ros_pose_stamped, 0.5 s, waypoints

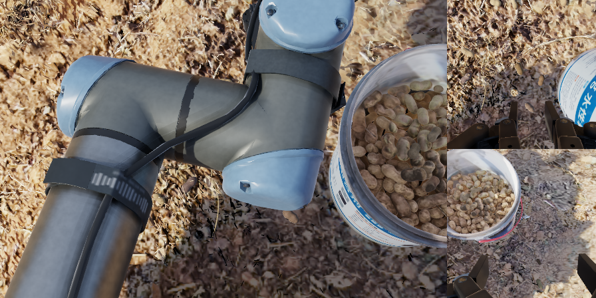R 378 -338 453, 47 -1 -88, 1 -100 2, 88. L 596 11 233, 0 0 -100, 14 -99 0, 29. Camera 369 57 953, 26 4 -97, 1 -100 -4
right_pose: {position: {x: 0.3784, y: -0.3382, z: 0.4530}, orientation: {x: 0.970, y: 0.009, z: 0.242, w: 0.007}}
right_gripper: {position: 0.0876}
left_pose: {position: {x: 0.5957, y: 0.0105, z: 0.2333}, orientation: {x: -0.998, y: -0.068, z: -0.002, w: 0.002}}
left_gripper: {position: 0.0292}

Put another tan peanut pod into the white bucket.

left_pose: {position: {x: 0.5968, y: 0.0265, z: 0.0515}, orientation: {x: -0.971, y: -0.238, z: -0.002, w: 0.002}}
left_gripper: {position: 0.0288}
